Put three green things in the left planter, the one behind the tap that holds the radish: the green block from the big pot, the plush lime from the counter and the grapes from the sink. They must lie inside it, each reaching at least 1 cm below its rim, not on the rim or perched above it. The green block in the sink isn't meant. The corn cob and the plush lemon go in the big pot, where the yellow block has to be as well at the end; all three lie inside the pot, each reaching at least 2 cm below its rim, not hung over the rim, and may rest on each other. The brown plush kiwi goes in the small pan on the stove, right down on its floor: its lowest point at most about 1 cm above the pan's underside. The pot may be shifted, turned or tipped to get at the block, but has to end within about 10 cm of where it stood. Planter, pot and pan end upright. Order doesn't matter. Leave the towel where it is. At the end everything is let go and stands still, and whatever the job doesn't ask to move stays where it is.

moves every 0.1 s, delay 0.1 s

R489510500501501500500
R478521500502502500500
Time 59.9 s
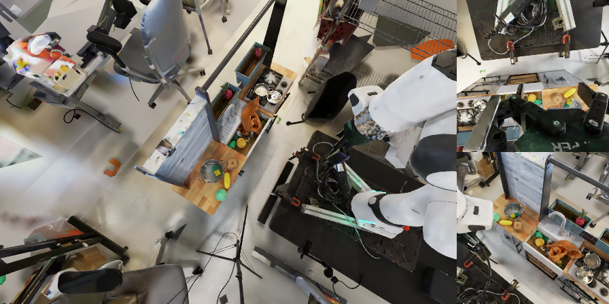C574 R590639299503600495443498418089e687551240

R470528500502503500500
R463534499503504500500
R460536499503504500500
R458537499503505500500
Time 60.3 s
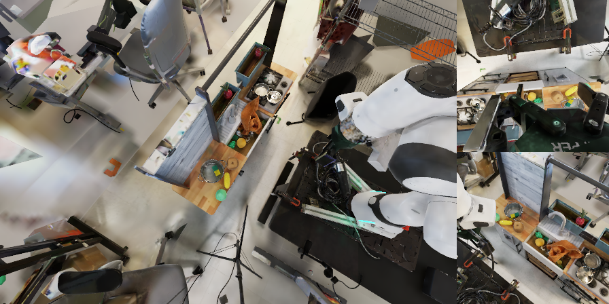C574 R582647299502600498442500418089e682550242

R466529499502504500500
R465528500502505500500
R462527501503505501500
R457529502504506501500
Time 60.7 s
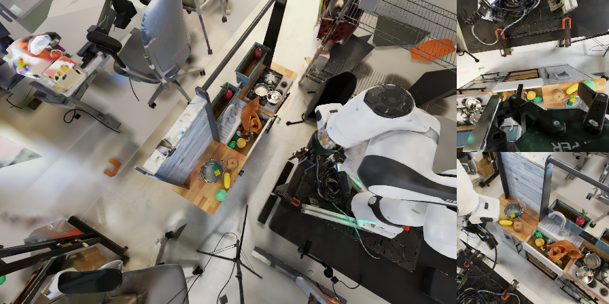C574 R575655298503600500440501420089e673548246

R463524502504505500500
R461525502504504500490
R459527504505504500490
R456529504505505500492
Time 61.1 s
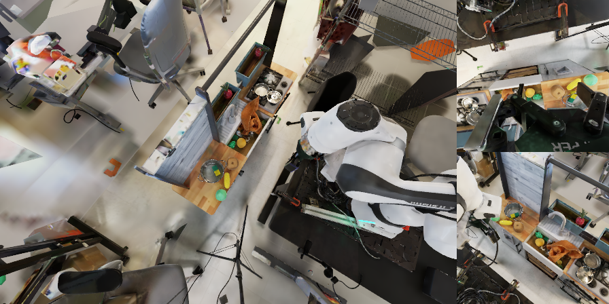C574 R565664297501600503436503423079e663548251

R462525504504504500500
R461527503504505500494
R459528504505505500494
R455531504506506500495
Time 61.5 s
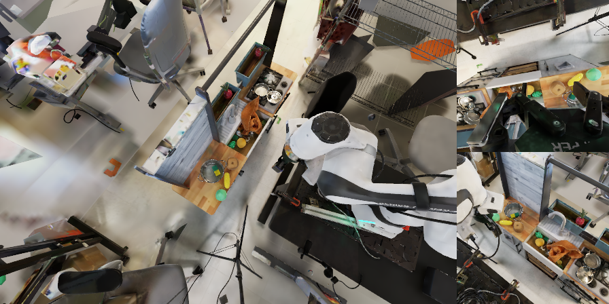C574 R557671297502600505434505425075e654549256

R461526503505504500500
R459527502504505501493
R458528503504505501493
R455531503505506501494
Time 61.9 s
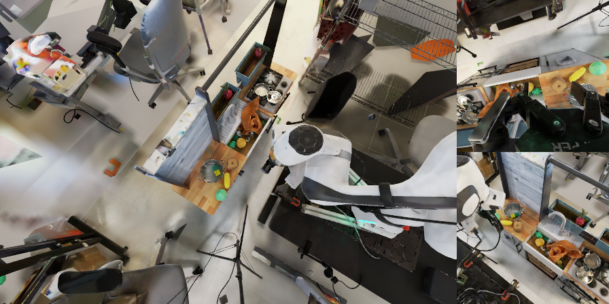C574 R547680297502599510430509429065e642552261

R461526503504504501500
R459528502504505501493
R457529503505505501493
R454532503506506501494
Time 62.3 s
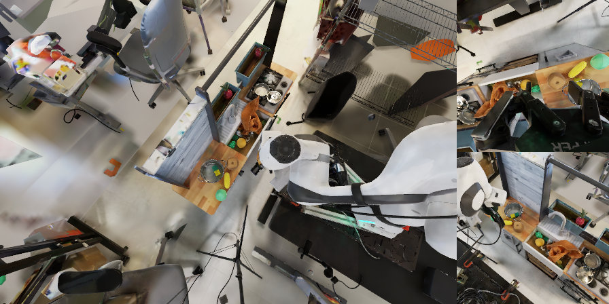C574 R538688297503599513427511432058e631556265

R460527503505505501500
R459529504505505501493
R458530506505505502493
R454532507506505502495
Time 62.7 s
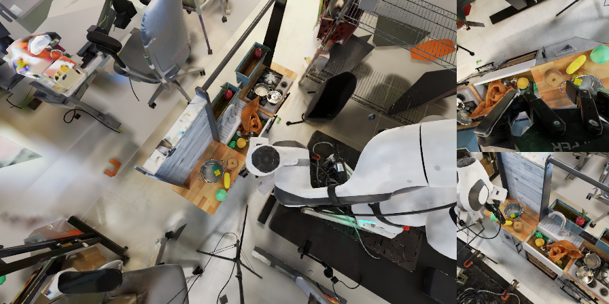C574 R529696296504599516425513436052e621563268

R461527507505504502500
R459529506505505502494
R457530506506505502494
R454532506506505502494
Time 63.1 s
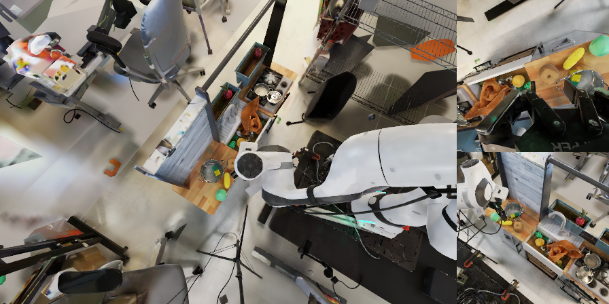C574 R521703295504598519422515439049e613569269

R460527506506504501500
R460529506506504501500
R459530507506505501500
R457532508507506500500
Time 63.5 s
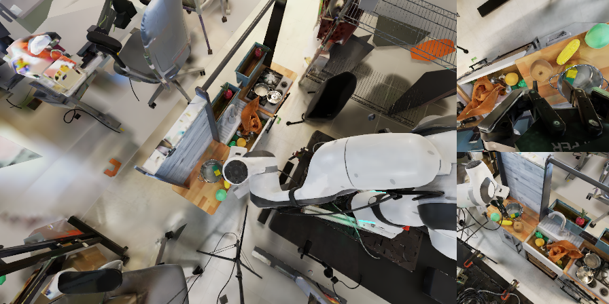C574 R512711295503598522420515442046e604578268

R464526508506505500500
R462528507506504500500
R461529508507504500500
R458532508507505500500
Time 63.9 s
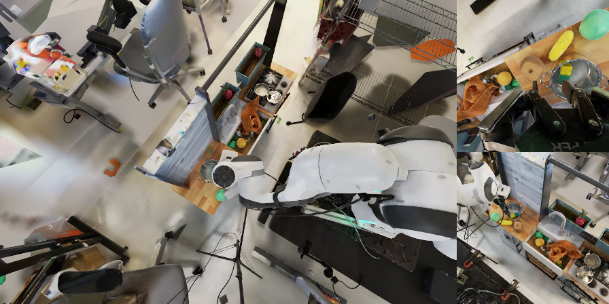C574 R502721295503597524418517446046e596590267

R464527508507504499500
R463529507506504500500
R465527508506504500500
R466526508506504500500
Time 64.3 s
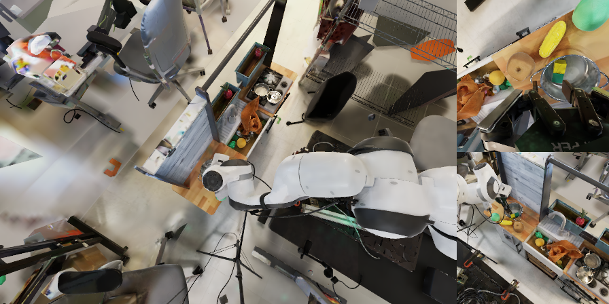C574 R494729295505596527416519449046e590602266

R468523508505504500500
R474517506505504500500
R478515506504503501500
R482512506504503501500
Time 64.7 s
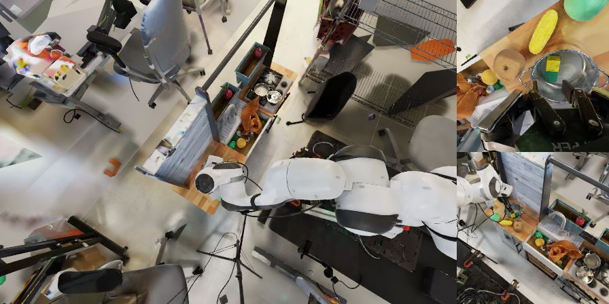C574 R488735296505595530415520451046e587612265

R485511506503503500500
R487509505503503500500
R487508504503503500500
R488508503503503500500
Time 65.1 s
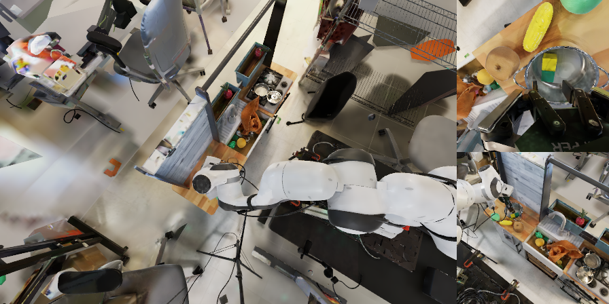C574 R485739297505595531415521452046e586619265

R489508503502503500500
R489507503502503500500
R491504502
R493502501
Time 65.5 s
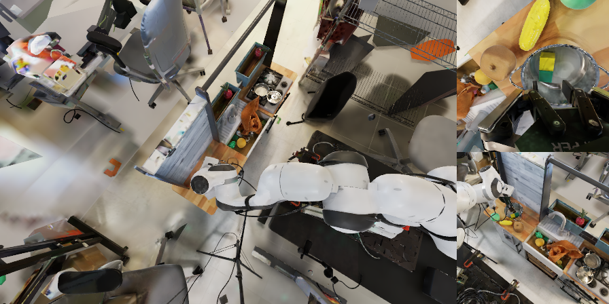C574 R484741298506595532414521453046e585623264

R494500500
R495499500
R496498500
R497498500
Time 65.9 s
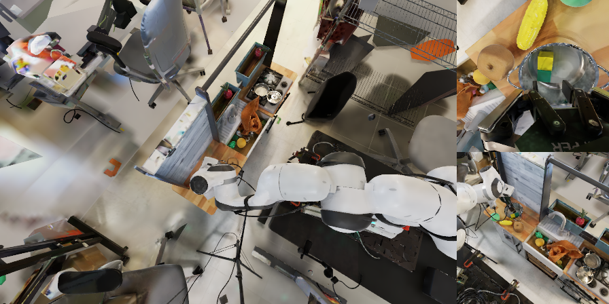C574 R483742298506594532414521453046e585625264

R497499500
hold
hold
hold
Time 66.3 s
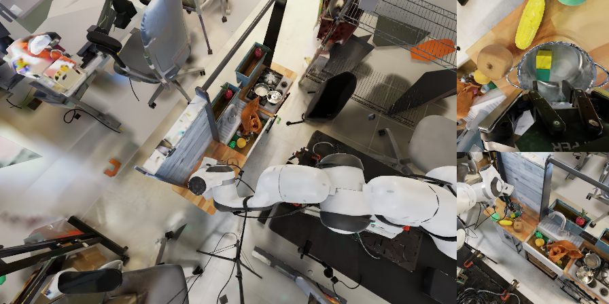C574 R482741297506594533414522455046e585627263

hold
hold
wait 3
R498512505
R495526511
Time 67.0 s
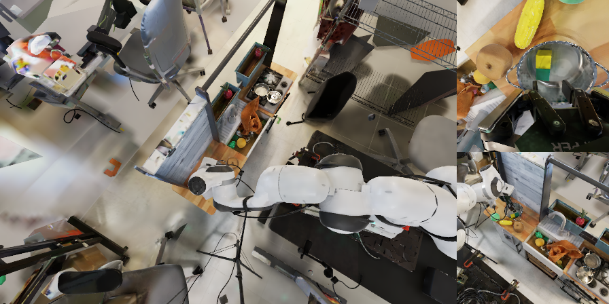C574 R482742298506594533413522455046e585628263

R496533513
R497538514
R499533512
R499526510499497501500e505533504
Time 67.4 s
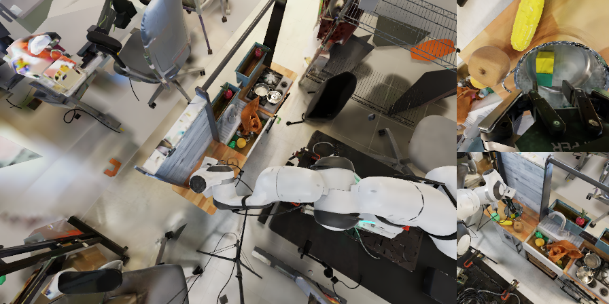C574 R483751301508594534412522457046e585638264

R497518508499497501500
R496512507499497501500
R495509506499497501500
R497508506499497501500
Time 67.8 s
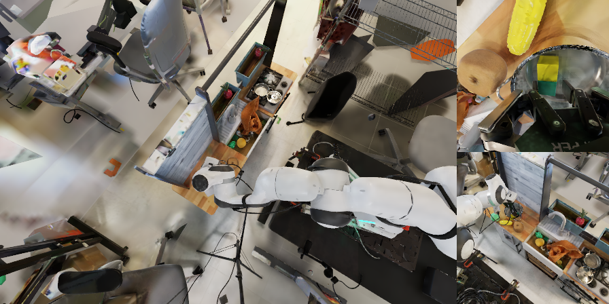C574 R483756302507594534412522457046e586644265

R498507506499497500500
R499506506499497500500
R499504505499497500500
R499503504499497500500
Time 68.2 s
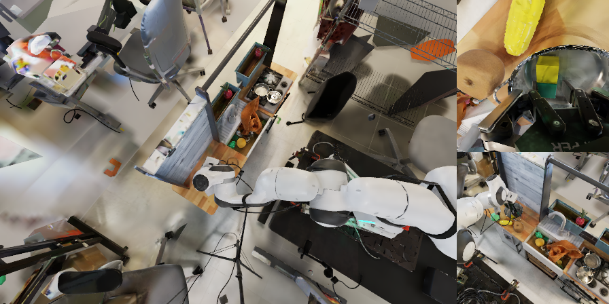C574 R483758303507594534412522457046e587647265

R499501504499497500500
R499501504499497500500
R499500504499497500500
R500500503499497500500
R500500503499498500460
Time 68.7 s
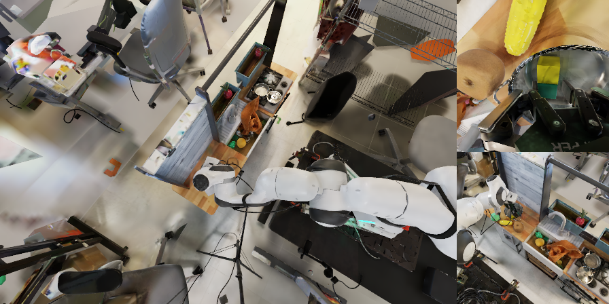C574 R483758303507594534413522456046e587647265

R499500502499498501460
R499500501499498501460
R499500500499499501466
R501502500499499500469
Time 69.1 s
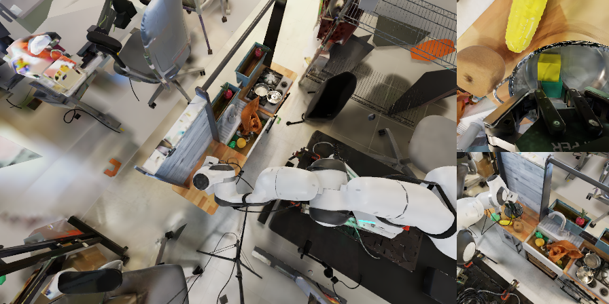C574 R483757303506594534413522455031e587647265

R501502500499499500471
R501502500499499500471
R502502500499500500471
R502502499
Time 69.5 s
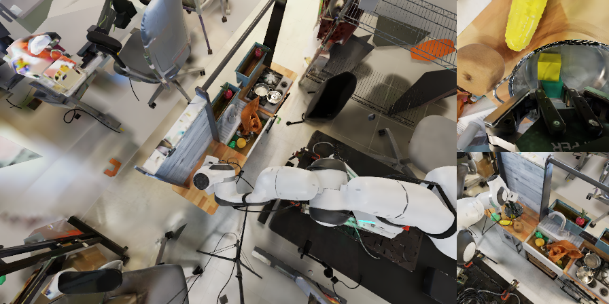C574 R482757304506594534414521455030e587647265

R503502498
R503502498
R503502498
R501494501
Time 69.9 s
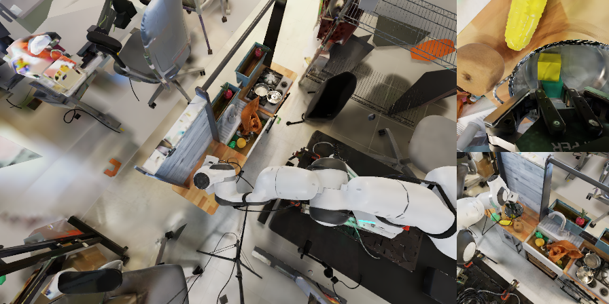C574 R482757304505594533414521454030e587646266

R499487504
R497473500
R494458496
R492441487
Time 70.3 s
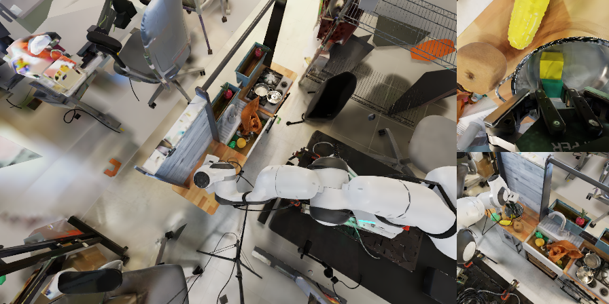C574 R483756305506594533413521455030e587644266

R492429480
R496442482
R501460487
R505479493
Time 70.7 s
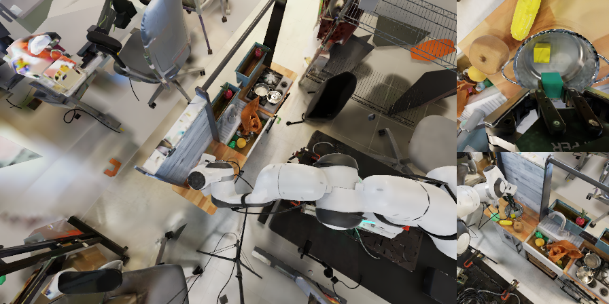C574 R479741301504595532414520453030e585631265

R505490497
R503494499
R499492499
R497491500
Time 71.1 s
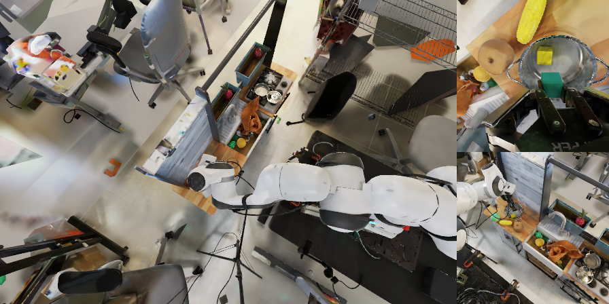C574 R481739300506595531414521454030e585626264

R497492500
R498495501
R500498502
R500500503
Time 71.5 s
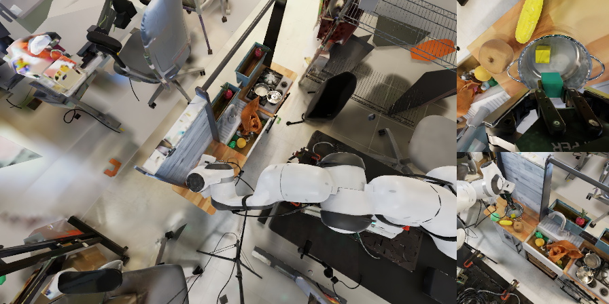C574 R481737299506595532413521455030e585625264

R500501503
R499501502
R499502502
R499502501
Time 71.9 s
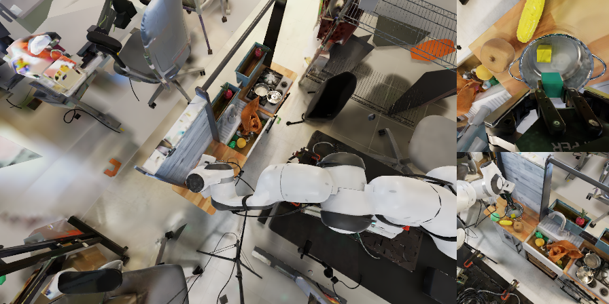C574 R481737299506594533413522455030e585625264

R499502501
R499502501
R499502501
R499502501
R501488500500494503490
R504474498500489506490
R515453502499486507490
R529435506498485507490
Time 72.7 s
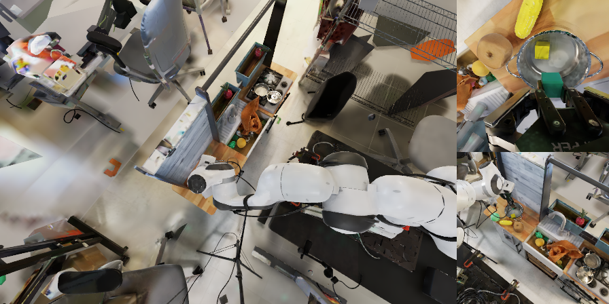C574 R479735300501594534415519451030e586620264

R543424513497485505490
R542440509497489503490
R548442510497490502490
R549445512497489502490
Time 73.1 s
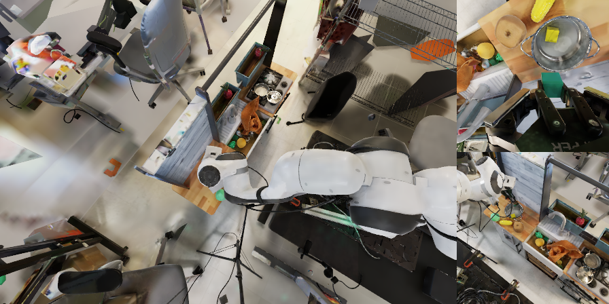C574 R484717305492594534419514442030e592599267

R550442517497488503490
R551438526497488504490
R551436531498488504490
R549438536498488505490
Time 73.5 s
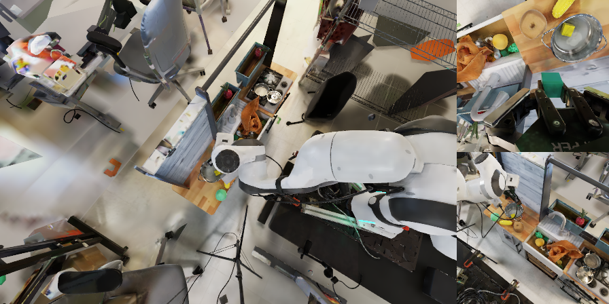C574 R494702314487594533424511436030e602582271

R545442539498489505490
R537453537498490505490
R528464534498491504490
R521472531497492504490
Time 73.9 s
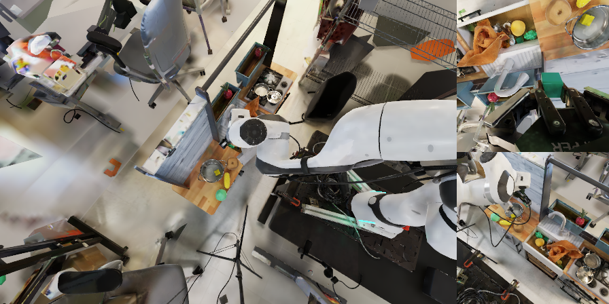C574 R506685329481593532429510430030e615570275

R513482519497494504490
R506487522498494505490
R502490527499494506490
R500490534499493507490
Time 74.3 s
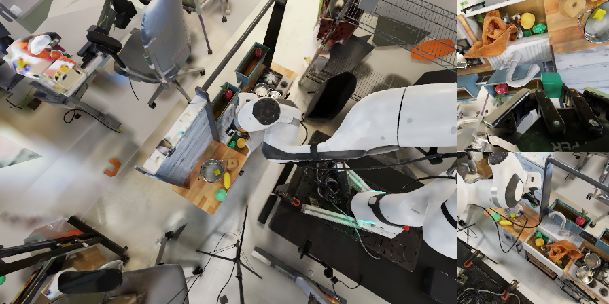C574 R510680340478592531432508427030e620567279

R499492529499494506490
R492498533500495508490
R485504535502495509490
R479509540502494511490
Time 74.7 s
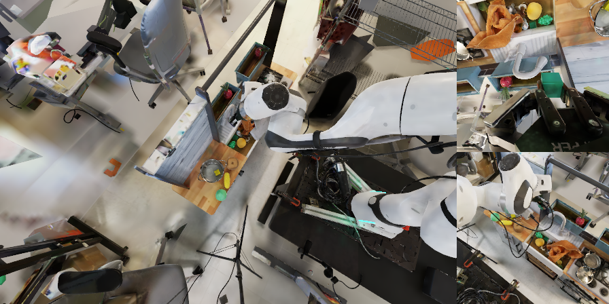C574 R511678351472591532434506425030e621569283

R479510534502495509490
R476515536503495510490
R472518536504495512490
R469521539506495513490
